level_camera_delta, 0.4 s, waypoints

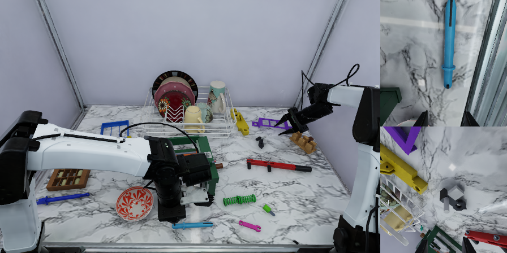R 378 550 649, -59 77 25, 40 54 -74, 34. L -37 564 289, 6 100 3, 13 2 -99, 38. Camera 652, 1 64 77, 100 -2 0

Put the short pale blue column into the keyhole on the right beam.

R500500500500500500501 L492496504492500465501
